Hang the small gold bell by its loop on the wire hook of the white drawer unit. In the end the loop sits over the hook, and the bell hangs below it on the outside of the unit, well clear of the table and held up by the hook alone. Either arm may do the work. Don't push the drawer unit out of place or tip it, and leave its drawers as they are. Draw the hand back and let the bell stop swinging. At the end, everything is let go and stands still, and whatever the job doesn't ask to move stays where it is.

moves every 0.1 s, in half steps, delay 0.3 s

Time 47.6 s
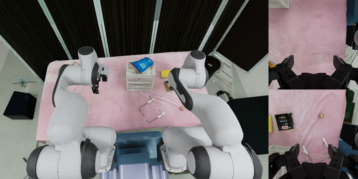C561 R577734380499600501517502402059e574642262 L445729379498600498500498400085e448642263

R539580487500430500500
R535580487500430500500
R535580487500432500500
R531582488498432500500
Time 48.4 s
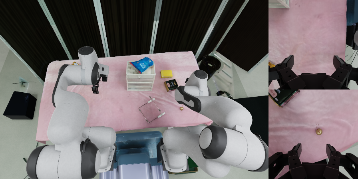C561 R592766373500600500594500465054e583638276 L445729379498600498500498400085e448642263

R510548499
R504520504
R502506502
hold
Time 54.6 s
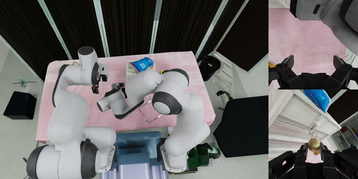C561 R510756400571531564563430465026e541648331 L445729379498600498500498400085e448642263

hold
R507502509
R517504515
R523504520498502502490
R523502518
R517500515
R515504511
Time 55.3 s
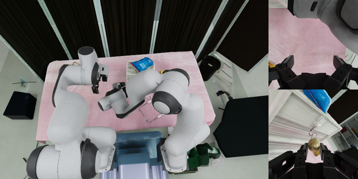C561 R512756402571531564562431464026e541648331 L445729379498600498500498400085e448642263

R510510507
R504510504
R498512500
R498514500
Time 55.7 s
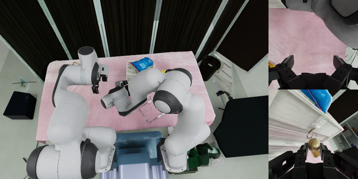C561 R516757405571532563563431465026e543647332 L445729379498600498500498400085e448642263

R498514500
R500514500500502502490
R502514496502502504490
R505518490503504508490
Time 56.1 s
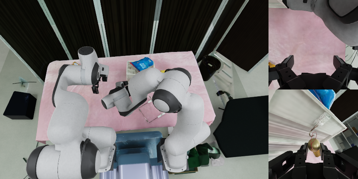C561 R516760405571532563563431465026e542648333 L445729379498600498500498400085e448642263

R507524489505504514490
R505526492507504519490
R504528498510506525490
R504530500512506529490
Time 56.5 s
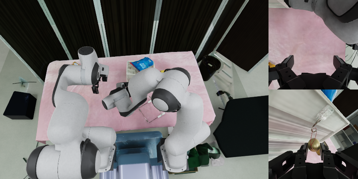C561 R517763404570534563565435462026e542649334 L445729379498600498500498400085e448642263

R500530502510504531490
R496528504510504531490
R496514504504502520490
R494514504505502516490
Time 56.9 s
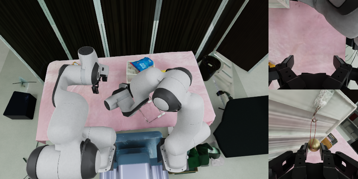C561 R517769403566542562574451455026e543648334 L445729379498600498500498400085e448642263

R492514503504502520490
R492514503504502520490
R496508504501502512490
R496506502503502510490
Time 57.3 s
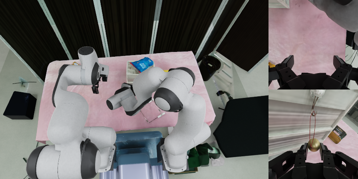C561 R516773403560550563580466451026e545647333 L445729379498600498500498400085e448642263

R492510501503502514490
R492514503503502518490
R494508506503500514490
R496502502502500506490
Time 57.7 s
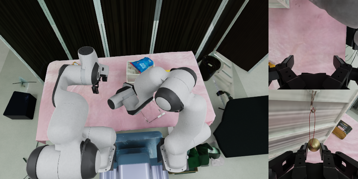C561 R515775404555554563582476448026e546646333 L445729379498600498500498400085e448642263

hold
hold
hold
hold
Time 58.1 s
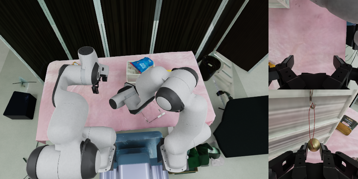C561 R514777404551557564584483448026e547646333 L445729379498600498500498400085e448642263

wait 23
R500500500500500500520
R500500500500500500520
R500500500500500500520
R500500500500500500513
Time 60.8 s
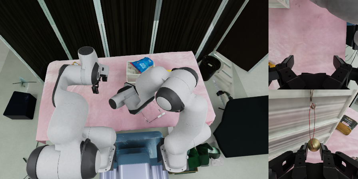C561 R514777404552557564583483448026e547646333 L445729379498600498500498400085e448642263

R489488485
R478476468
R470464448
R471462438
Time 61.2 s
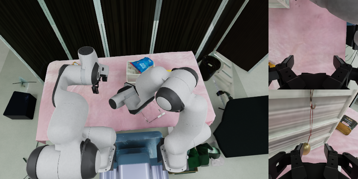C561 R513777404552558564583483448046e547646332 L445729379498600498500498400085e448642263

R471466430
R470466425
R477472438
R485478455
